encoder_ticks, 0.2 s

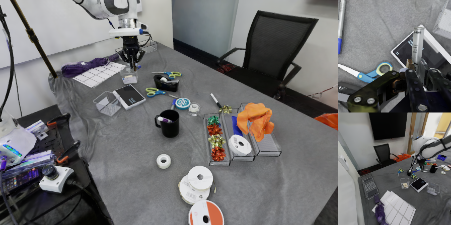R joints 15 26 -6 -104 -12 114 -31, 569 52 185, -23 -28 -93, -72 69 -3, 13. Camera 265 -714 605, 40 62 -67, 81 -59 -6
2224,2338,1985,861,1906,3340,1698,13

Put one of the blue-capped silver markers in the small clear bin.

2301,2487,2013,1088,1872,3163,1715,0
